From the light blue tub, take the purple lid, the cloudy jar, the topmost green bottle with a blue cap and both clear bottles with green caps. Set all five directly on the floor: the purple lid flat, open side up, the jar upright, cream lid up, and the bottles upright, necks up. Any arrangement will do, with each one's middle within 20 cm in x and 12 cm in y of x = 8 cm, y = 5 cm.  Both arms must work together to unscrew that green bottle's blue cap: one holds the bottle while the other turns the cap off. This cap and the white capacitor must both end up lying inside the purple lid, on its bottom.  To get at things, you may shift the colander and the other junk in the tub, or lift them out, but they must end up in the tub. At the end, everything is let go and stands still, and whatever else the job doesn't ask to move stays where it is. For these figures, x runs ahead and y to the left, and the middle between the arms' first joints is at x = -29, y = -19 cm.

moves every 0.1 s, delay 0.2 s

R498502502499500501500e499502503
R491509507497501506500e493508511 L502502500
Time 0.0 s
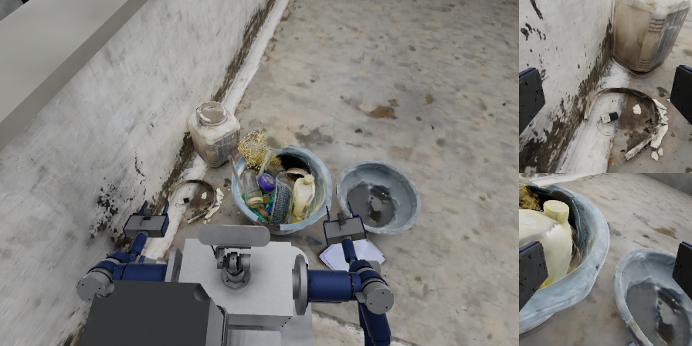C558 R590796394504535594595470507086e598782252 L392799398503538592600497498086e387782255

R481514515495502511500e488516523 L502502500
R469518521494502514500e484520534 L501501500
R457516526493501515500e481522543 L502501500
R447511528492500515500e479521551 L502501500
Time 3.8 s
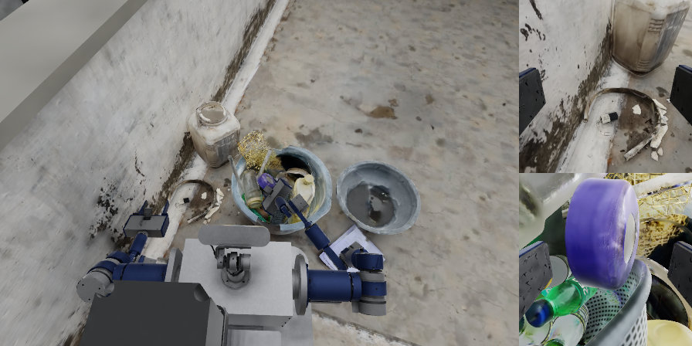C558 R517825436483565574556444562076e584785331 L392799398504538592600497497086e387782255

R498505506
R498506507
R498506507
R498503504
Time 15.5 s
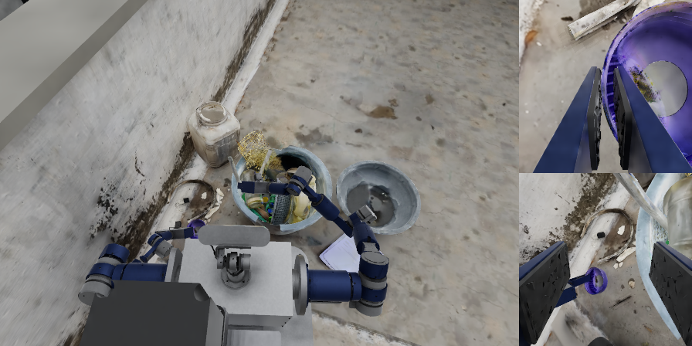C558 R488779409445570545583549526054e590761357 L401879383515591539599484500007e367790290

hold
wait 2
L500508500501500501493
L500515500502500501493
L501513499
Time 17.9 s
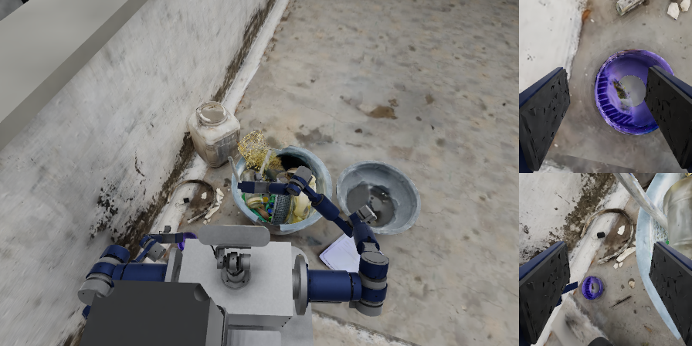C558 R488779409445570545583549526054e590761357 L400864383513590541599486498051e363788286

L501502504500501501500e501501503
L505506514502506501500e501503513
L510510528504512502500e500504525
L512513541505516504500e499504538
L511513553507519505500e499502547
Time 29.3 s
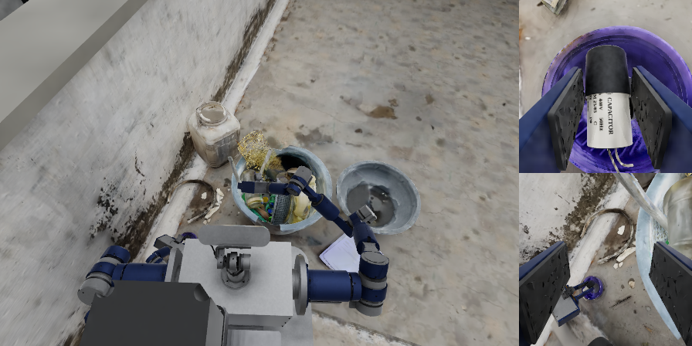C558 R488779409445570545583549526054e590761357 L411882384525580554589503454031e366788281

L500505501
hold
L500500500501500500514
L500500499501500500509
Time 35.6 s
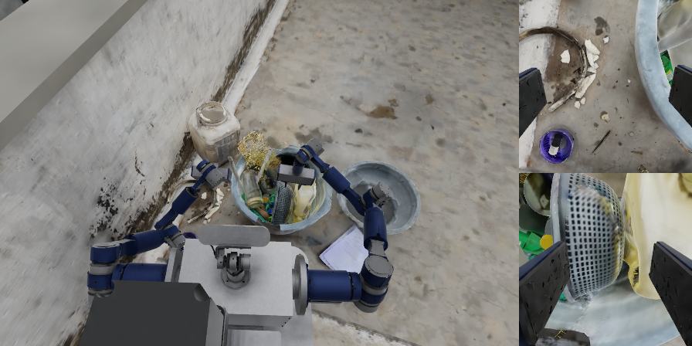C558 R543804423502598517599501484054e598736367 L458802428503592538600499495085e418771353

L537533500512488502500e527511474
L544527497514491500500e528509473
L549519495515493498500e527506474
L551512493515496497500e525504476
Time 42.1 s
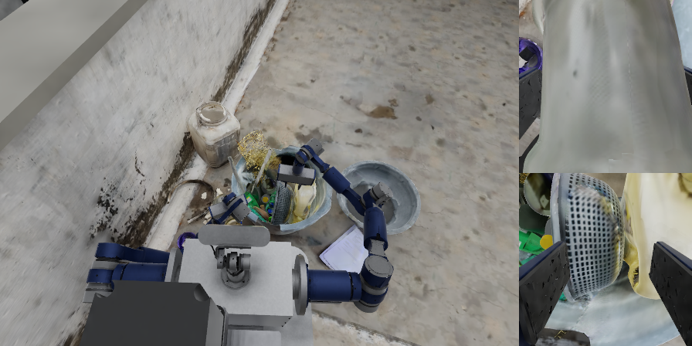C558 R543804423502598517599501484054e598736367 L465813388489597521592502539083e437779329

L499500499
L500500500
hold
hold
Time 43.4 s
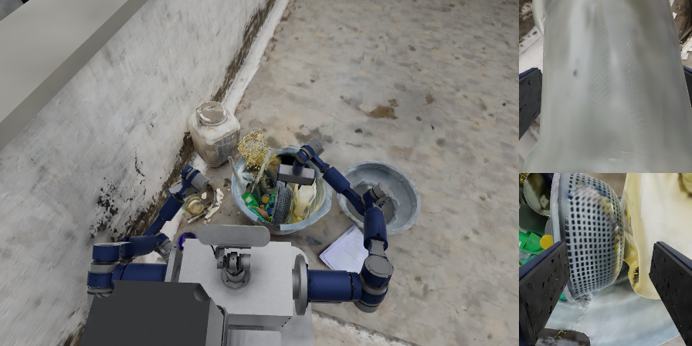C558 R543804423502598517599501484054e598736367 L414815413479597511576509564083e402777351

hold
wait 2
L502502501501499499490e500501499
L505507503502498497490e499503497
L510514505502496495490e499504495
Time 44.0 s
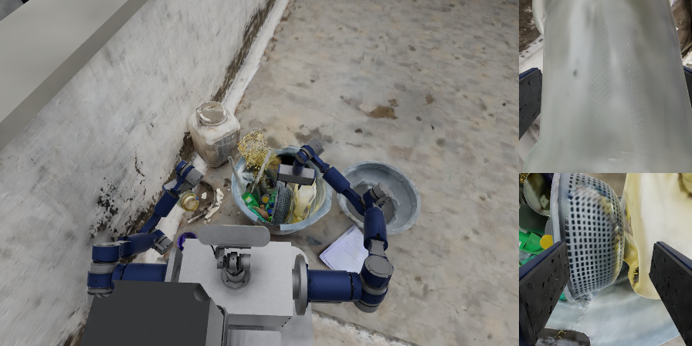C558 R543804423502598517599501484054e598736367 L413814414479597512575508565083e399776352

L516521507503494493490e499506493
L520526508504493490490e497508490
L524531508504491488490e496510488
L528534509504488486490e496510486
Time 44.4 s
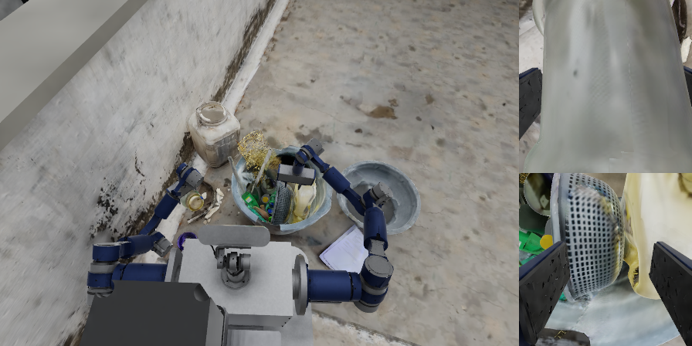C558 R543804423502598517599501484054e598736367 L420822417489598515570497571083e399778349

L532536508504486484490e496511484
L534537506504484482490e495512482
L535537505503482480490e495512480
L534535504501481479490e495512480
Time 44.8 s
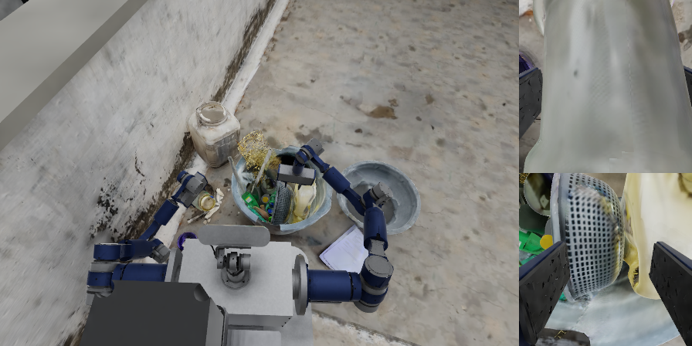C558 R543804423502598517599501484054e598736367 L433837420509597521550477583083e397783343

L533532502500479478490e495511480
L531529502500477478490e495511478
L527527501499477478490e495510478
L523523501498477478490e495509479
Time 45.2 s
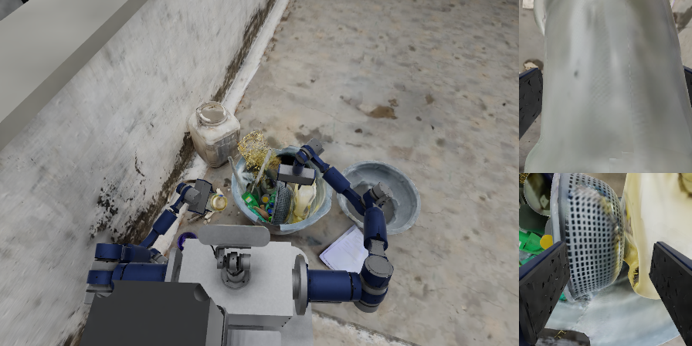C558 R543804423502598517599501484054e598736367 L449851422535589529507466594083e394788334

L518520501497477479490e495508479
L514518500497478480490e496507480
L509515500497479481490e496506480
L505513500497480482490e496505482
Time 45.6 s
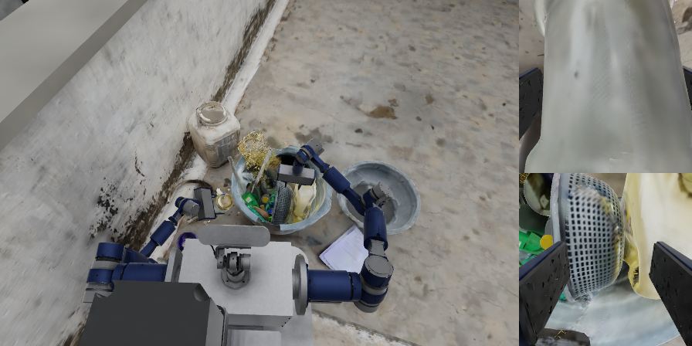C558 R543804423502598517599501484054e598736367 L456859423548579538470474592083e392791326

L501510501497482484490e497504485
L499508500497485487490e497503487
L497507500497488490490e498502490
L497505500498491493490e498502492
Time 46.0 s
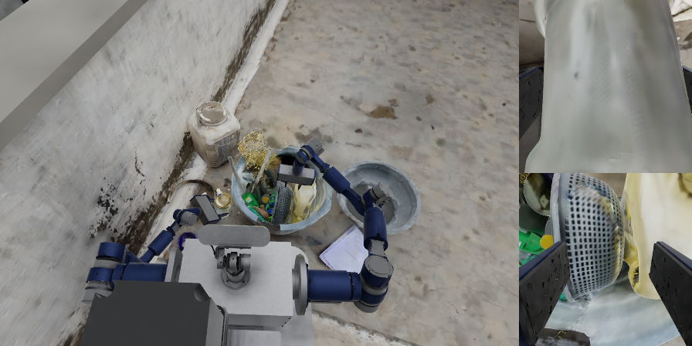C558 R543804423502598517599501484054e598736367 L457863423554568549440490580083e391793320

L499502500499494496490e499501495
Le499501497
hold
hold
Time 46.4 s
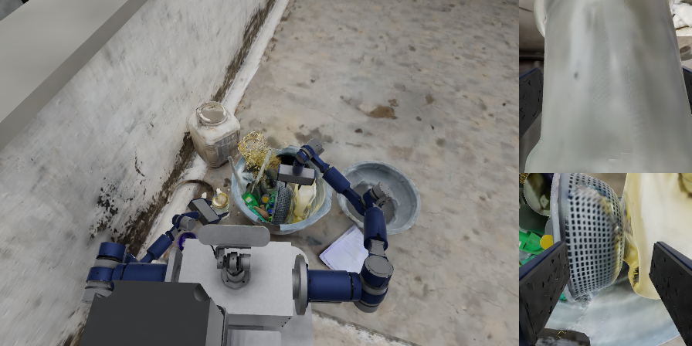C558 R543804423502598517599501484054e598736367 L456864423554567552434495575083e390793318

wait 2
L499509500
L500517500
L500514500
L500508501
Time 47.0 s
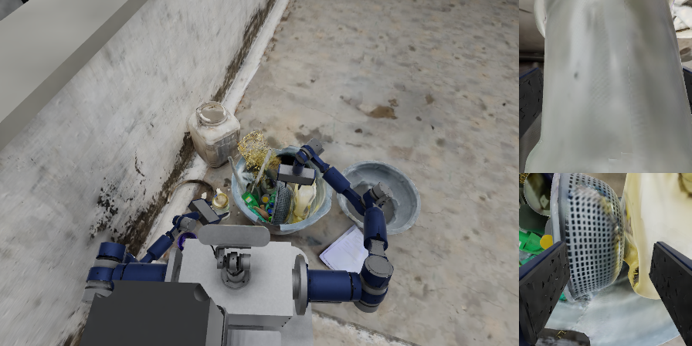C558 R543804423502598517599501484054e598736367 L456869422554567551434495575083e390793318

L500504501
hold
L500499500501501500514
hold
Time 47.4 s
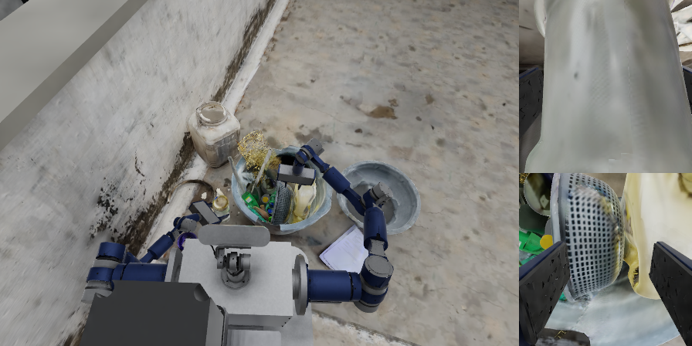C558 R543804423502598517599501484054e598736367 L456870423554566552434495575083e390793319

hold
hold
hold
hold
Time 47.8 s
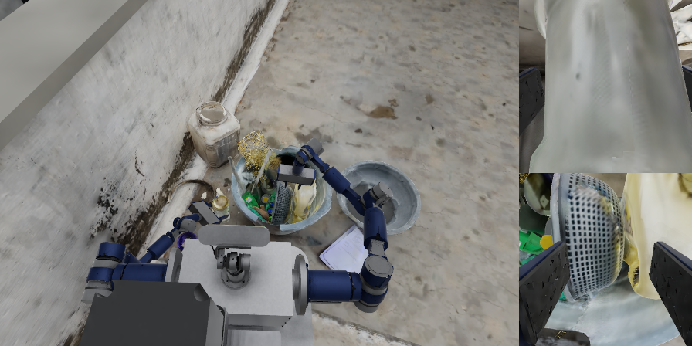C558 R543804423502598517599501484054e598736367 L456870423554566552434495575086e388793317

L490488490
L480475480
L476473475
L476474474e487502465
L486486485e496501479
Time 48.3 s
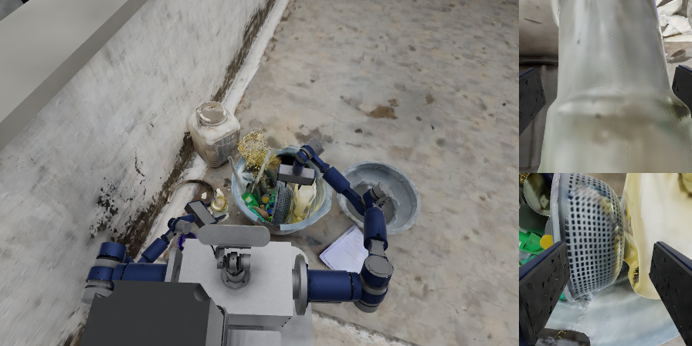C558 R543804423502598517599501484054e598736367 L450861417555565552435494576086e385794312

L497498495
hold
hold
hold
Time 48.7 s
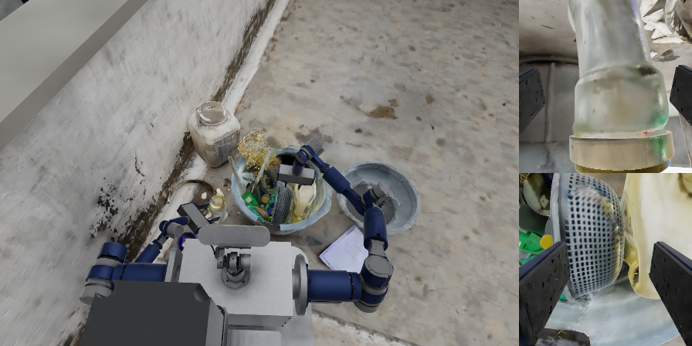C558 R543804423502598517599501484054e598736367 L446858414554566552435494575086e381794305

L497495500501501501500e498500499
L488482501505506506500e491498499
L478465502510513511500e482496499
L471452500513517516500e476494500
L469445496514519519500e473493499
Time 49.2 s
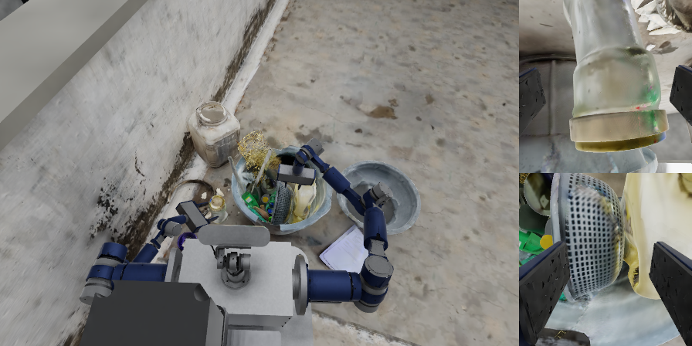C558 R543804423502598517599501484054e598736367 L442850414554566552444483581086e378793305

L469444491514520520500e473491500
L472449488513519518500e475491499
L479460488511516515500e480492499
L487476491507510509500e487495499
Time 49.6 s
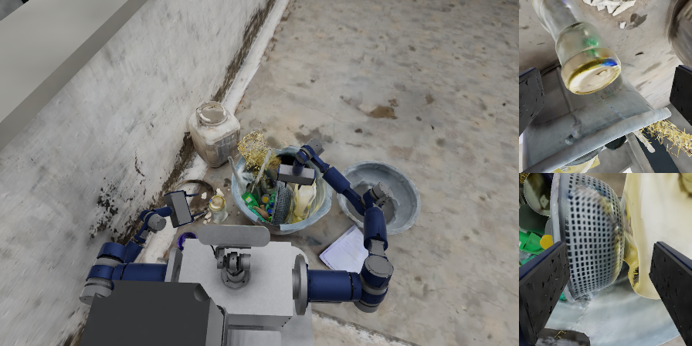C558 R543804423502598517599501484054e598736367 L429826411550569552477453585086e368791305

L495491496502503504500e495498499
hold
hold
hold
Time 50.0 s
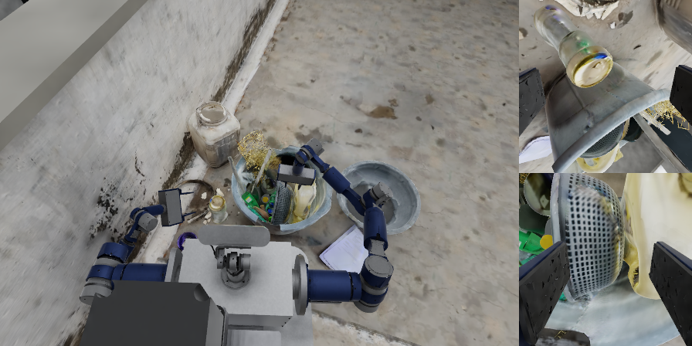C558 R543804423502598517599501484054e598736367 L426821409549571551488447584086e364789305

hold
L507498500502503501500e502501501
L526494500506511504500e509503508
L550487500512520509500e519506517
L568476500518527512500e528508524
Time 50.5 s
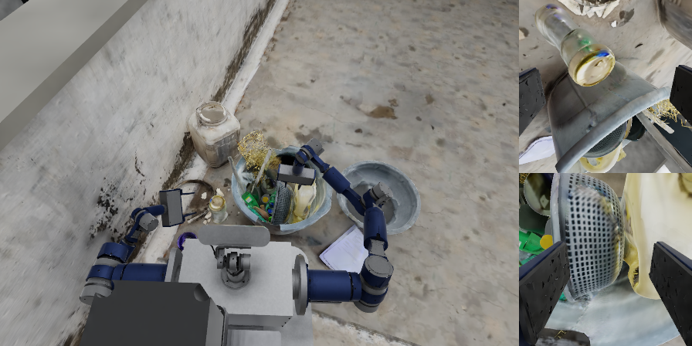C558 R543804423502598517599501484054e598736367 L433819408551570550501441581086e368790309

L577466498523530513500e533507528
L577458497526530513500e534504529
L570457494525527512500e532501528
L554461494521520510500e527499523
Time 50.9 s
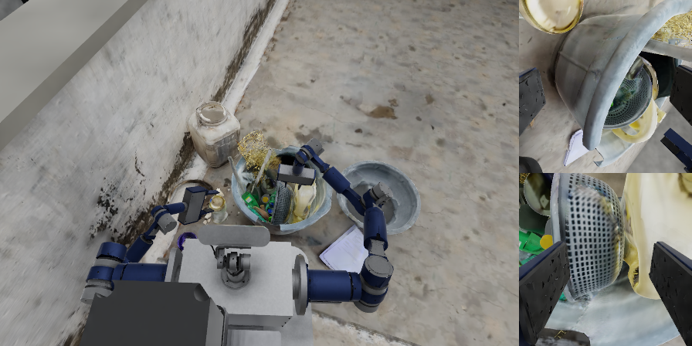C558 R543804423502598517599501484054e598736367 L461808406559564549539424552086e378792316

L532474496513512506500e517499514
L512489499505505502500e506499505
L502498500
hold
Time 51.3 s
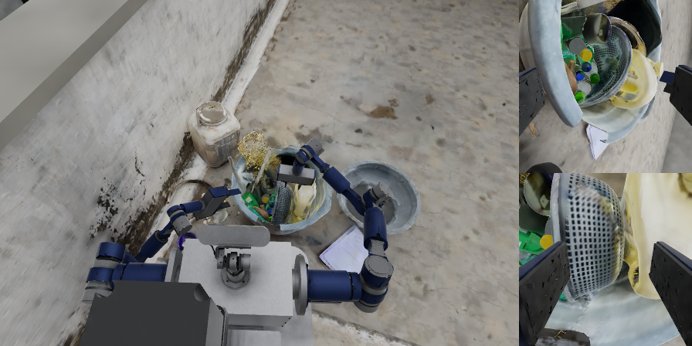C558 R543804423502598517599501484054e598736367 L476797404564559549554420526086e386792323

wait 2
R484514501500500502500e490508500
R455540500501502505500e470522498
R448545497501502505500e465524497
R472523496e481512498
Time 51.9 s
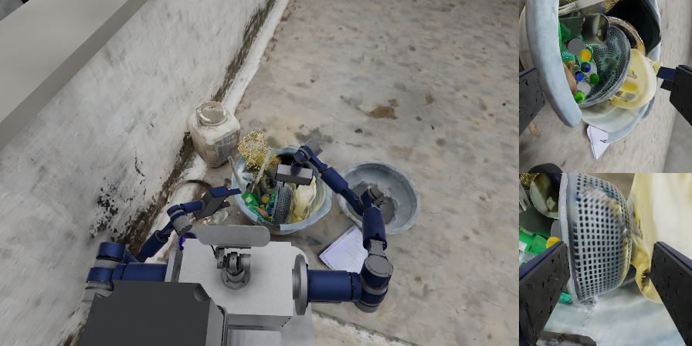C558 R532813423498598518598505482054e593739367 L476797403564559549554420526086e387792323

R494505499
hold
hold
hold
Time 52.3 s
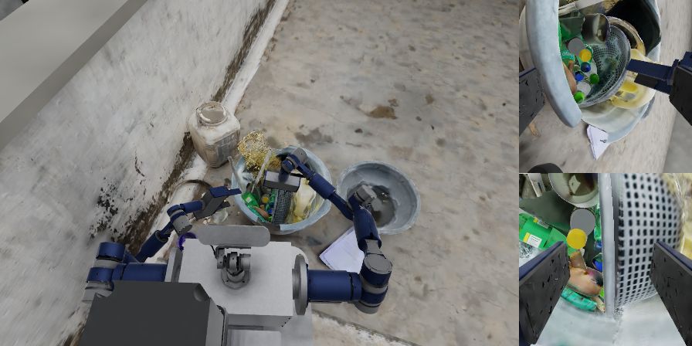C558 R527817422496598518598507483054e588743366 L476797403564559549554420526086e387792323

R500506502500496502471
R500511504500493503471
R500508503500496502488
R500507502
R500507502
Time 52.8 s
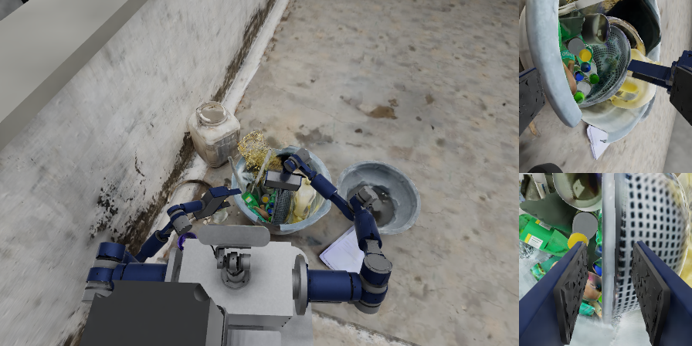C558 R527819425493598519599509488027e589744366 L476797403564559549554420526086e387792323

R499507501
R499506501
R499505501
R500505501
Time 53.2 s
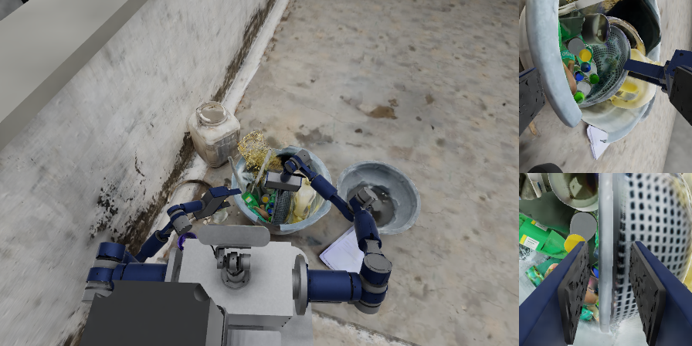C558 R527822425493598518599510488026e588745366 L476797403564559549554420526086e387792323

R500505501
R499504500
R499502500500500500474
R500501500500500500474
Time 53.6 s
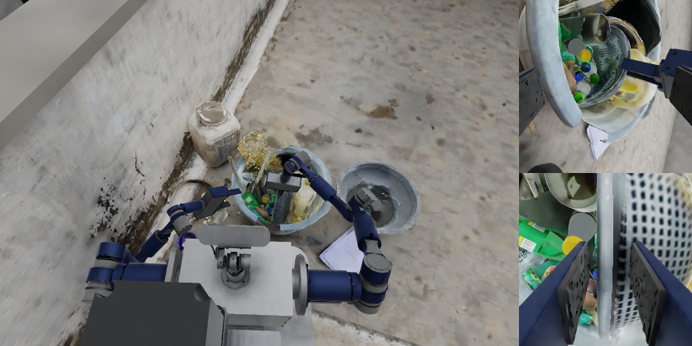C558 R527824425493598518599510488026e588746365 L476797403564559549554420526086e387792323

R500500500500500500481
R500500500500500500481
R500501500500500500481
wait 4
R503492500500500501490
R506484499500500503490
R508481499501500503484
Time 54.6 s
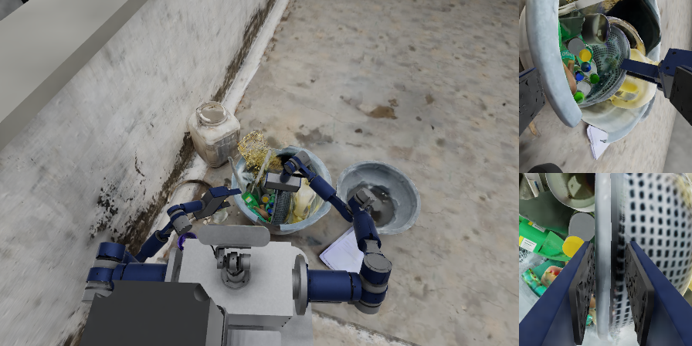C558 R528823425492598518599510488016e590745365 L476797403564559549554420526086e387792323

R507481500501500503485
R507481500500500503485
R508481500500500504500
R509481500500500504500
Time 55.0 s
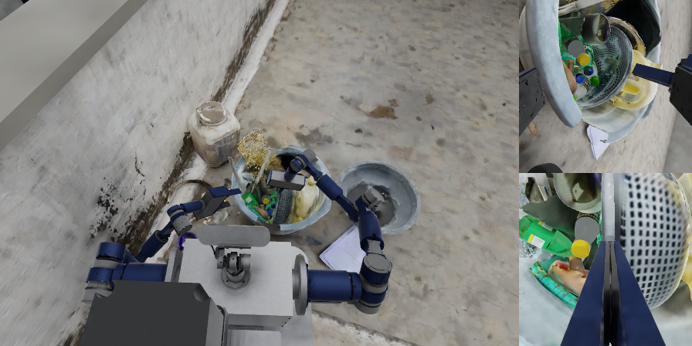C558 R530816425488597519598515488000e595744365 L476797403564559549554420526086e387792323

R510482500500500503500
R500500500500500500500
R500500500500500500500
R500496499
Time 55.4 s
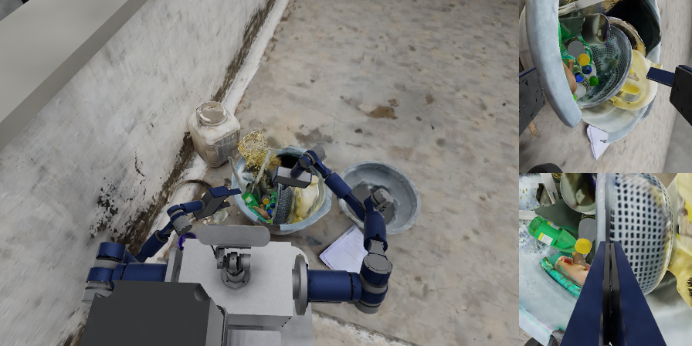C558 R532810425484597519598518488000e600742364 L476797403564559549554420526086e387792323

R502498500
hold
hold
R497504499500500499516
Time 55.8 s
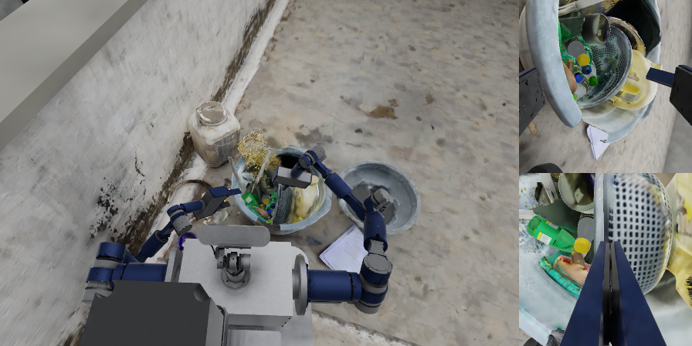C558 R533810424484597519598518488000e600743364 L476797403564559549554420526086e387792323

R495507499500499497516
R494507499500499497508
R497505499
R498504500500500499516
R497504499500499499516
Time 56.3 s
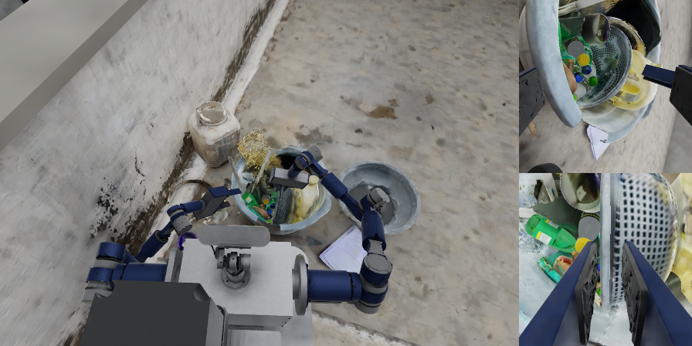C558 R531812424486597519598516489015e597743365 L476797403564559549554420526086e387792323

R496504499500499499505
R497504500
R497504499500500498500
R497504499
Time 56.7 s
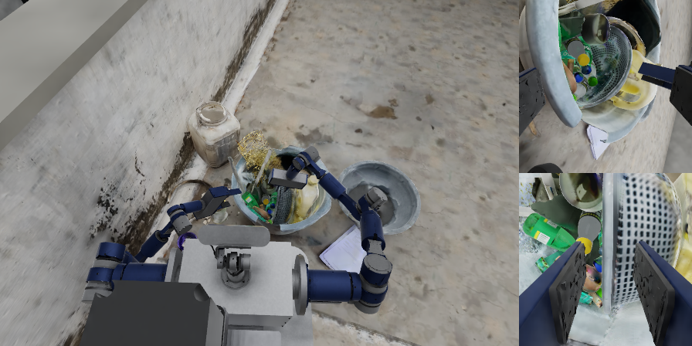C558 R530813424488597519598514490031e595743365 L476797403564559549554420526086e387792323

R498502499
hold
hold
hold
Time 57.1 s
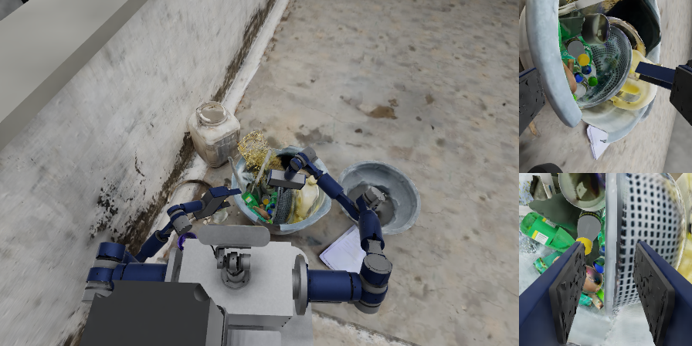C558 R529815424489598519599513490029e594744365 L476797403564559549554420526086e387792323

R500508500500499499494
R500513499500499499494
R500510498
R499508500
R499509501
R500508500
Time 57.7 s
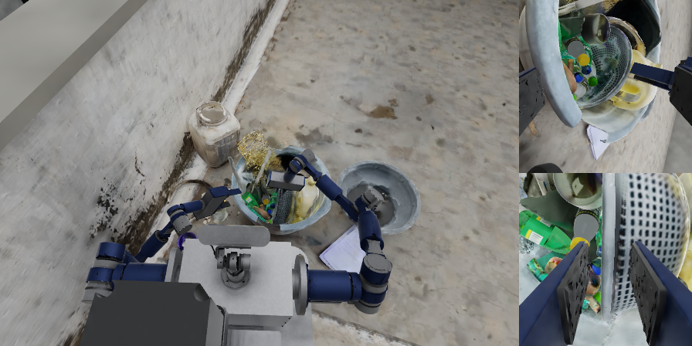C558 R529818424490598519599512491026e593745365 L476797403564559549554420526086e387792323

R500506500
R499506501
R499505501
R500505501
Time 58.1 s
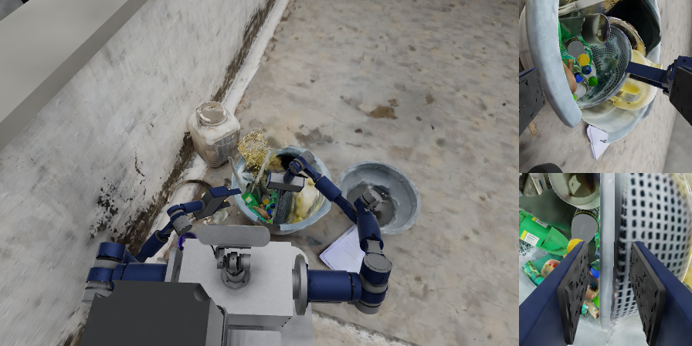C558 R529821424490598519599512491026e593746365 L476797403564559549554420526086e387792323

R500505501
R499503500
R499501500500500499474
R500501500500500499474
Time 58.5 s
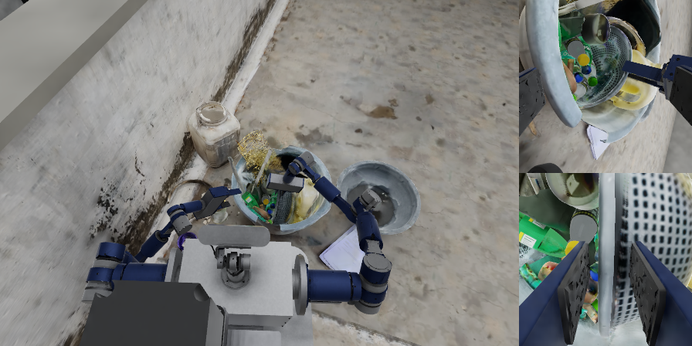C558 R529823425490598519599512491021e592746364 L476797403564559549554420526086e387792323

R500500500500500500484
R500500500500500500484
R500500500500500500484
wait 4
R500499500
R501498500
R501497500
R500497500
R501497500500500501490
R501497500
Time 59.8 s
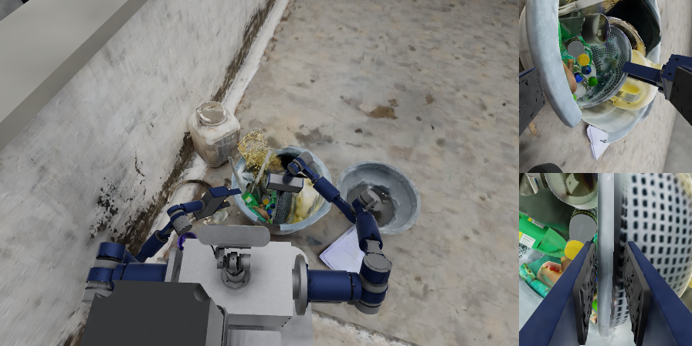C558 R529823424490598519599512490017e592746364 L476797403564559549554420526086e387792323

R501496500
R501495500
R502494500500500501490
R502494500
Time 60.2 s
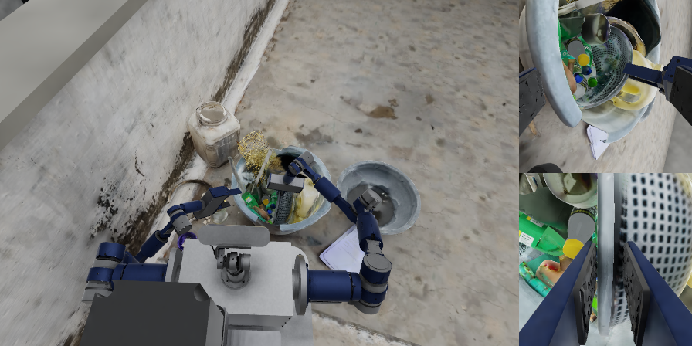C558 R530822424490598518599512490016e593746364 L476797403564559549554420526086e387792323

R501496500
hold
hold
hold
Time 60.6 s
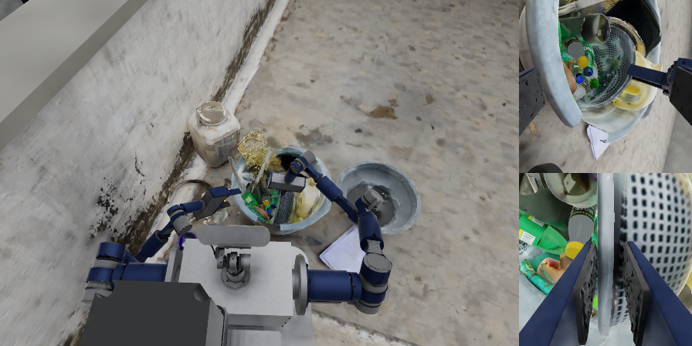C558 R530821424490598518599512490016e594746364 L476797403564559549554420526086e387792323

hold
R502497500500500501490
R504493500
R505492500500500501490
R504492500
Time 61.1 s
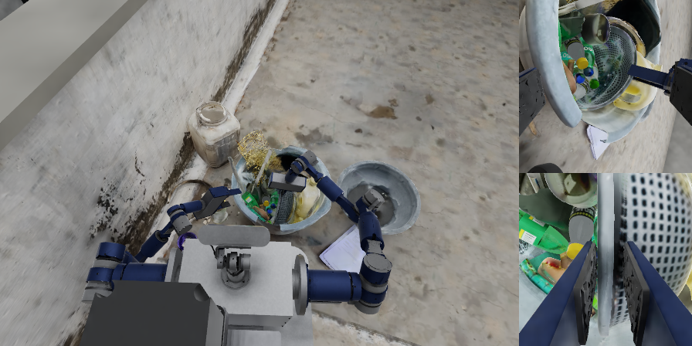C558 R531819423489598518599513490016e596745364 L476797403564559549554420526086e387792323

R505491500500500501490
R505490500500500502490
R505490500
R505490500500500501490
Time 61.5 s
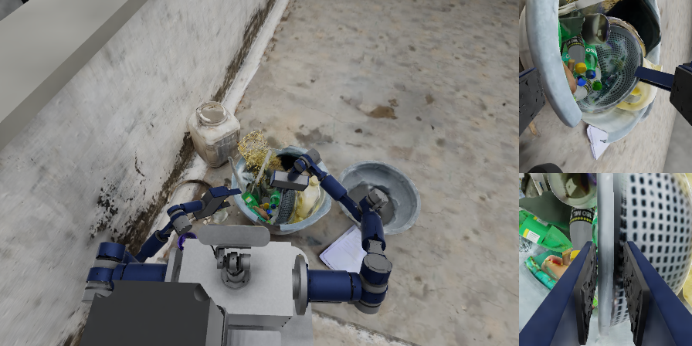C558 R533816423487597518598515491016e598744364 L476797403564559549554420526086e387792323

R504489500500500502490
R504489500
R503494500
R501498501
